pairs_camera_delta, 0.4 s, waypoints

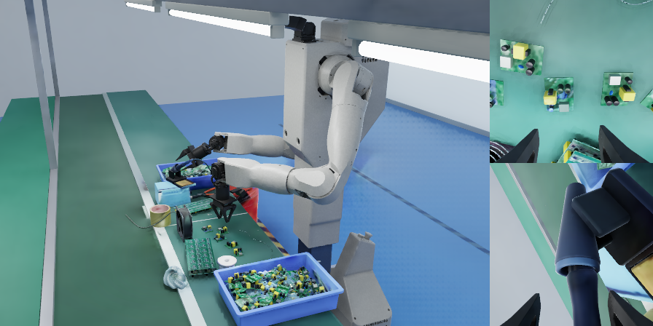R -303 5 2237, -83 48 28, 49 87 -2, 51. L -86 222 1904, 2 94 35, 64 25 -73, 45. Camera 960, 0 -94 -34

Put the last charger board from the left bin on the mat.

R: position x=+54 y=-38 z=+19 rotation rx=+0.2 ry=+0.2 rz=-0.3 grip=+1 | L: position x=+27 y=-23 z=-45 rotation rx=-0.4 ry=-0.5 rz=-0.4 grip=+1
